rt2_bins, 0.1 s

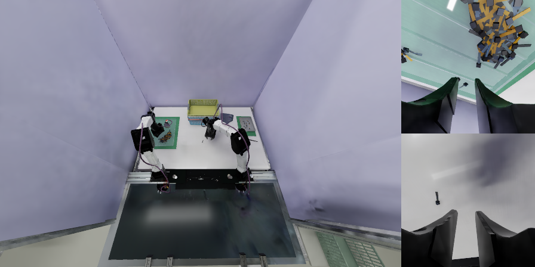R 324 -70 64, 20 -3 -98, -29 -96 -2, 29. L 361 407 59, 9 -11 -99, -87 -50 -2, 23. Camera -169 17 954, 52 -1 -85, -1 -100 1

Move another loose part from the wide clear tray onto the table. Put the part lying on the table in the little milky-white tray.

0 129 135 127 129 129 127 165 128 133 128 128 128 126 186
